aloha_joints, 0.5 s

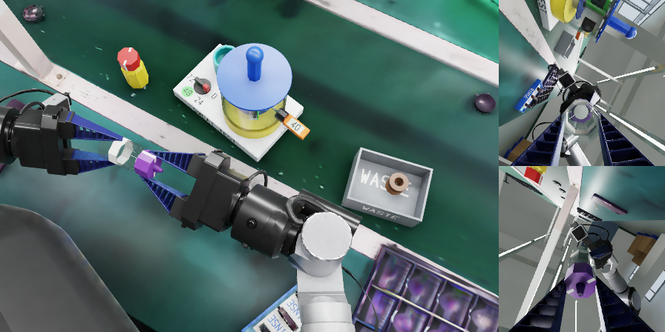R joints -40 -14 47 -72 -120 61 -33, 223 201 193, -32 94 -14, -82 -35 -45, 38. L joints 44 34 15 -106 142 64 88, 200 262 186, 72 -68 -15, 44 27 86, 42. Camera 188 -68 869, 21 24 -95, 75 -66 0
[0.763, 0.601, 0.261, -1.843, 2.481, 1.124, 1.531, 0.41, -0.702, -0.244, 0.818, -1.262, -2.086, 1.062, -0.577, 0.37]

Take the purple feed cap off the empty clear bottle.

[0.763, 0.601, 0.261, -1.843, 2.481, 1.123, 1.531, 0.29, -0.660, -0.203, 0.724, -1.290, -1.960, 1.120, -1.387, 0.26]
